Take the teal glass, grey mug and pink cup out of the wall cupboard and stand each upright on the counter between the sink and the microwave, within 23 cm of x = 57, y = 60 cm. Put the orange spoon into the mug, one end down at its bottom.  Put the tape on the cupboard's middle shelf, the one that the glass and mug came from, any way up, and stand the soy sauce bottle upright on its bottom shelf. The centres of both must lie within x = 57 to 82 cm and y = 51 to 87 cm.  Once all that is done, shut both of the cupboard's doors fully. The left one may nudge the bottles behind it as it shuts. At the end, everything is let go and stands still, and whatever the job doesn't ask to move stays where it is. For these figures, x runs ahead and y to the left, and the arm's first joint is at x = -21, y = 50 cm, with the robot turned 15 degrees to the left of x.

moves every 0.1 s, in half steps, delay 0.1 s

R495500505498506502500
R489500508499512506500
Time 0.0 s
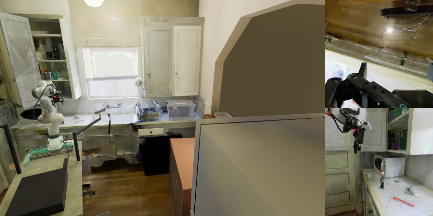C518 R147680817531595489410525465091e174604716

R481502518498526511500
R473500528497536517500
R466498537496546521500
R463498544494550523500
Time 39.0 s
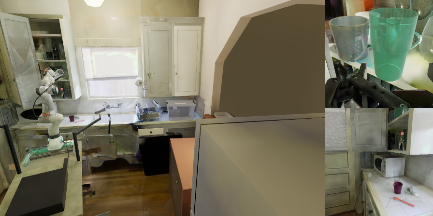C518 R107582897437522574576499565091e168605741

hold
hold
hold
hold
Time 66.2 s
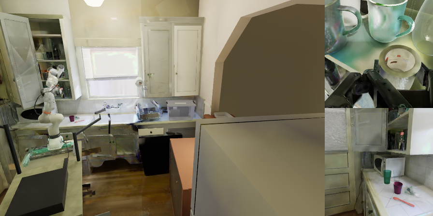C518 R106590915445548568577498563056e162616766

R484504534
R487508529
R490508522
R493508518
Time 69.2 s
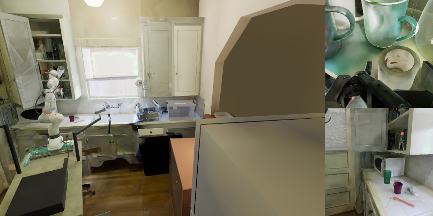C518 R103594921445547569578500562076e160620772

hold
hold
hold
R510492486500500500515
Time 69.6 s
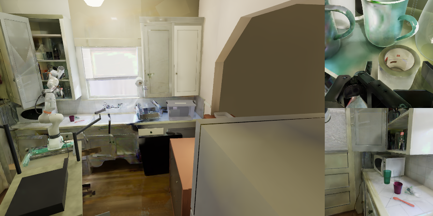C518 R103595921445547569578500562076e161620772

R519482474500500500515
R532470453500500500512
R541460435
R536466440
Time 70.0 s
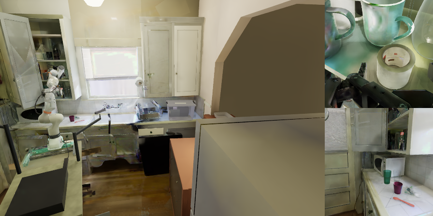C518 R106592918446547570579500561091e162617769

R516470432
R496476427498494498500
R464484429495494497500
R438488432495494497500
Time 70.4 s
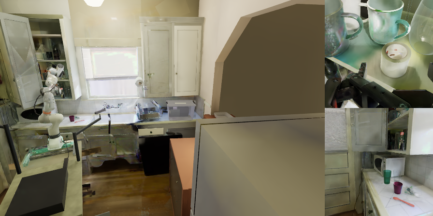C518 R108585909446546570579500561091e164612760

R430496444493496497500
R424500451493496497500
R421500460496496499500
R433498470
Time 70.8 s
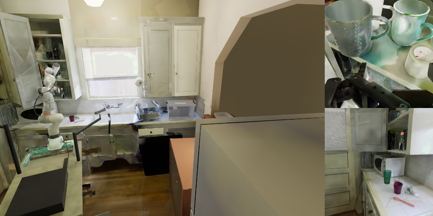C518 R097583900444548568577500564091e163610755

R433502478503496504500
R433504488505496507500
R436516496507498507500
R443522501505500507500
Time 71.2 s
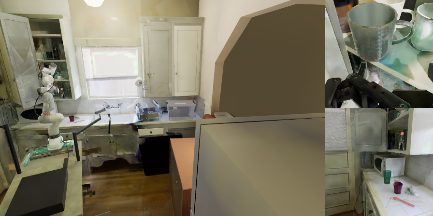C518 R086583896441546567575500566091e161610754

R454524503505500505500
R464522505
R474516505503502504500
R478512504
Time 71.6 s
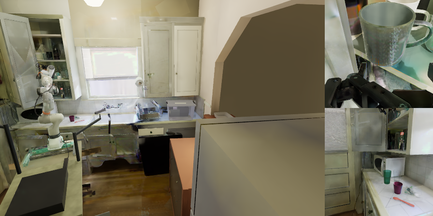C518 R079587896440543567574500567091e160610753

R483510505
R485508505
R485508507502504502500
R483508507
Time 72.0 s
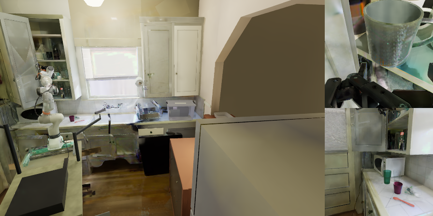C518 R076589896440542568574500567091e159610753

R485508507
R489504506
R495500507
R500498508
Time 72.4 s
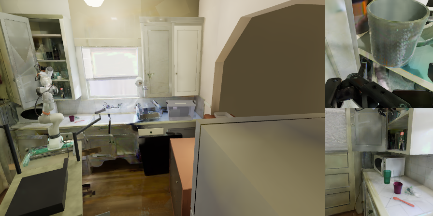C518 R074591896440542568575499566091e159610753

R500496508
R500496508
R499496506
R499498506
R497498507
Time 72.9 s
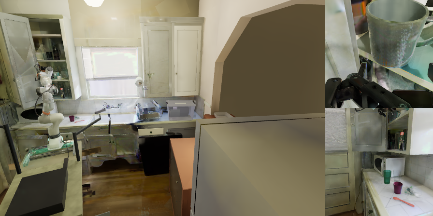C518 R074591896440542569575500566091e159610753

R499498506
R499498506
R499498506
R499498506
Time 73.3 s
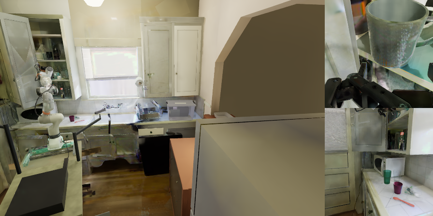C518 R074591896441542569576500565091e159610753

R497498505
R499498504
R498498502
hold
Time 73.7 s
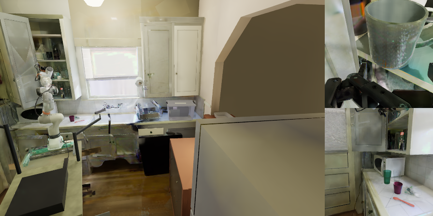C518 R074591897441541569576500565091e159610754

hold
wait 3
R490508510500496500500
R480516524500494500500
R467524539500492500500
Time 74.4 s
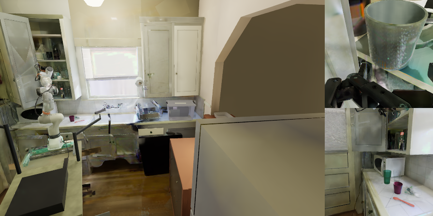C518 R074591898440541569576500565091e158611755

R458528547500492500500
R464522535500492500500
R466516533502492500500
R468510526502494500500
